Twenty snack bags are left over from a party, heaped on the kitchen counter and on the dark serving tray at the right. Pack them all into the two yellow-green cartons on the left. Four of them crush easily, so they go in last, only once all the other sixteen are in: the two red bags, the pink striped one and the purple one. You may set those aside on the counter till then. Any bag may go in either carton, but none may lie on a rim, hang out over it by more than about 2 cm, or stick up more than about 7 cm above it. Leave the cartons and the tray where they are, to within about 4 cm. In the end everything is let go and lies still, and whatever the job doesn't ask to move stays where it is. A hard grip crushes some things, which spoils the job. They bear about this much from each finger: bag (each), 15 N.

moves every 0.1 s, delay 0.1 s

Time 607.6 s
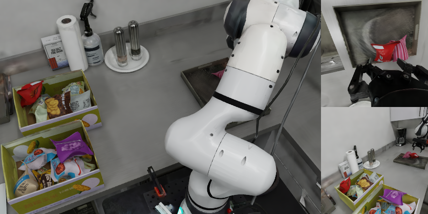C550 R595749500488598514479484596088e565613407

R492500505500498505500
R492498502500498504500
R492498501500498504500
R494498500500499503500
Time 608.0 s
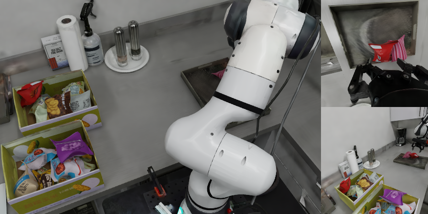C550 R594750502486598514479483596088e566614408

R496499500
hold
hold
hold
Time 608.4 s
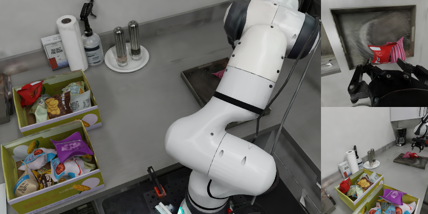C550 R593750502484598514478482596088e566614408

hold
hold
R501503499
R500506500
R500509501
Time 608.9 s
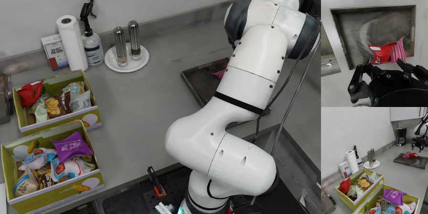C550 R593750502483598514479482596088e566615408

R500510502
R500511503502499499500
R501511504
R501511505
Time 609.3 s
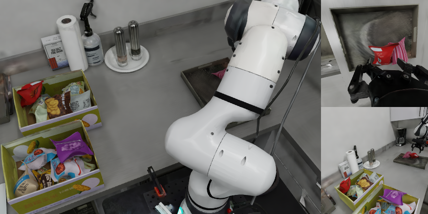C550 R592752501483598514478483596088e567616409

R502512506503500498500
R502512507503501498500
R502510506503501498500
R502510506503501498500
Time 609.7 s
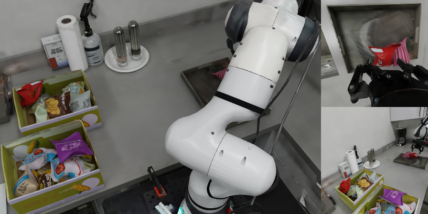C550 R592755501483597514478482596088e567618409

R502510507502500498500
R502510507
R502511507502500498500
R501512507502501498500
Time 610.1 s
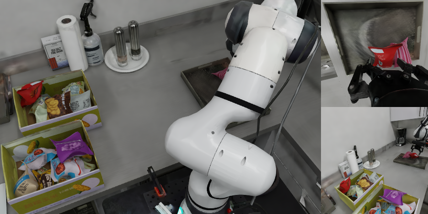C550 R592758502482597514478482596088e567619410

R501512507502501498500
R501512507502501498500
R501512507502501498500
R501512507502501498500
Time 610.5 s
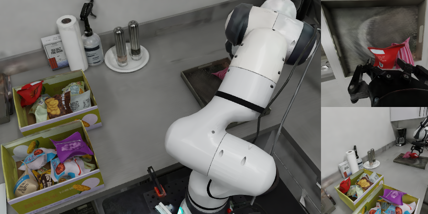C550 R591761502482597514478482596088e568622411

R501512508502500497500
R501512508502500497500
R500512508502500497500
R500512507502500497500
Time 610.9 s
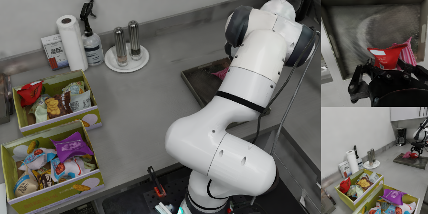C550 R591763503482597514478482596088e568624412

R500511507502500497500
R501509506502500497500
R501506505502500497500
R502504505502500497500
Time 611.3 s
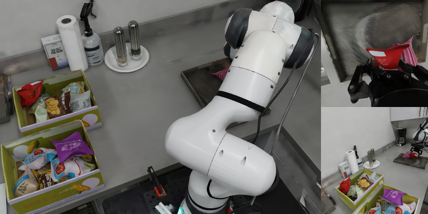C550 R591766503482597515478481596088e569626413

R501503504502500497500
R501503504501500497500
R501503504501500497500
R501503503
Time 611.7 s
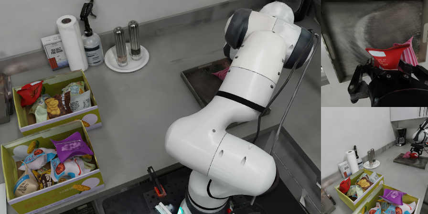C550 R591766504482597516478481596088e568626413

R502502502
R503501500
R503500500
R502500500
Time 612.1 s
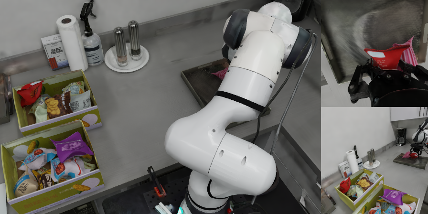C550 R591767505484597516477480595088e568627413

hold
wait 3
R500500499
R500499499
hold
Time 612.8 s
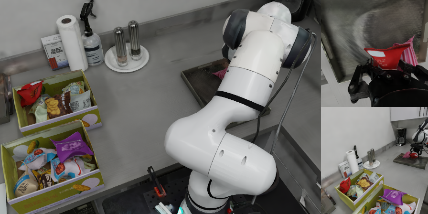C550 R591767505485597516477481595088e567627414

hold
R500499499500500500490
R500500499500500500490
R500500499500500500493
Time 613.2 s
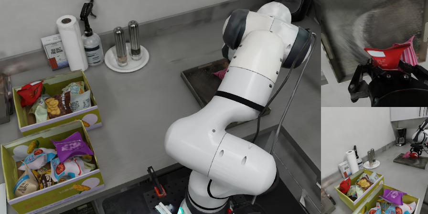C550 R591767505485598516478481596081e567627414

hold
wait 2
R500500499500500501506
R500499499500500501506
hold
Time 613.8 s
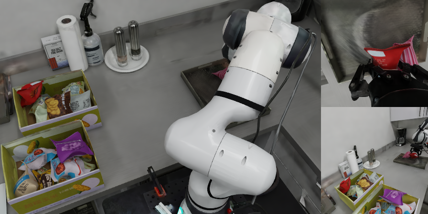C550 R591767505485598516478481596082e568627414

R500500499
R500500499500500501494
R499500499500500501494
R499500499500500501495
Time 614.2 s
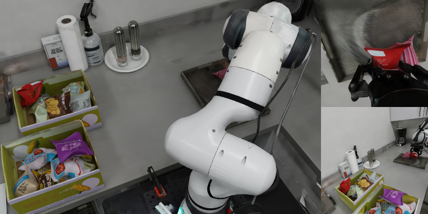C550 R592767505485598516478481596080e568627414

hold
hold
hold
hold
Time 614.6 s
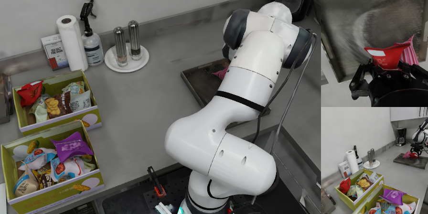C550 R592767505485597516478481596077e568627413

hold
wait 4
R499500500500499500506
R499499500500499500506
R499499500500499500505
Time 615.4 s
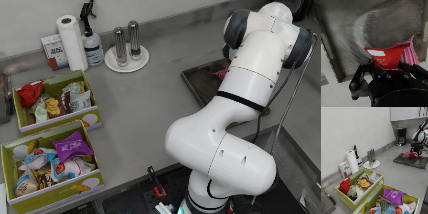C550 R591767504484597516478481596081e568627413

hold
R501499501500500499494
R501499501500500499494
R501499501500500499493
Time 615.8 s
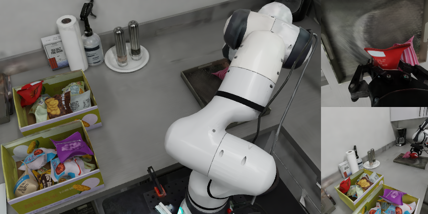C550 R591767504484597516478481596080e568627413

hold
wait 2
R501499501500500499506
R501499501500500499506
R501499501500500499505
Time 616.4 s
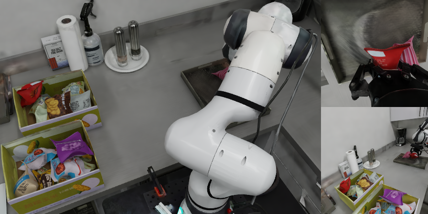C550 R591767504484597516478481596080e568627413

hold
R502499501500500499494
R502499501501500500494
R501499501501500500493
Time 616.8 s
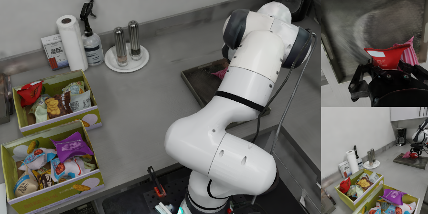C550 R591767504484598516477481596079e568627414

hold
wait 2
R501500500500500500506
R501500500500500500506
R500500500500500500505
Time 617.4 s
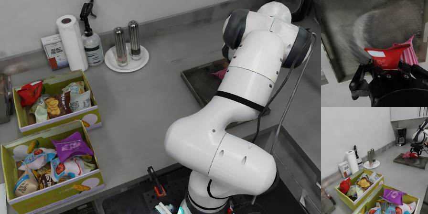C550 R591766505484598516477481596080e568627414

hold
R500500500500500500494
R500500500500500500494
R500500500500500500493
